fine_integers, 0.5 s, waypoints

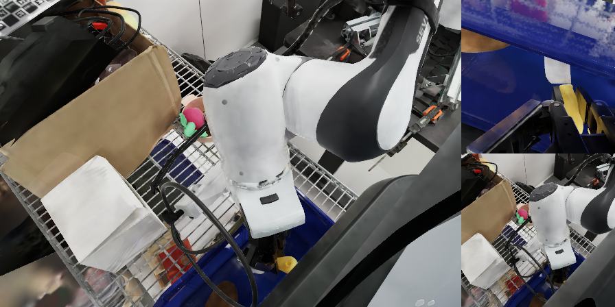R 799 135 96, 15 48 -86, -93 -22 -28, 21. Camera 893 129 611, -30 -34 -89, -76 65 0
79902,13530,9634,-21185,15607,2365,2090

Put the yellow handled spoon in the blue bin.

80907,13751,6945,-20890,16089,2089,5
